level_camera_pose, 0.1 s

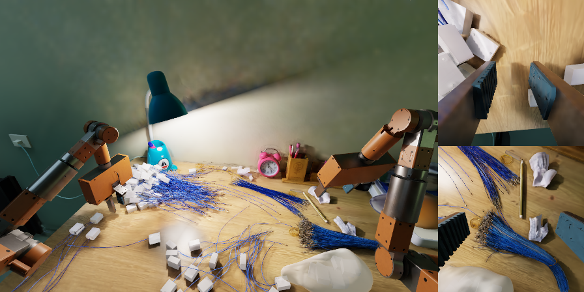R 348 417 498, -8 93 37, 98 1 19, 88. L -358 522 549, 0 100 0, -34 0 -94, 32. Base. Camera 574, 0 47 88, 100 0 0
R587604374492593537598501519088 L411631387500600500466500406032 B500500500

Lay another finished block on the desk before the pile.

L411630388500600501479501402032
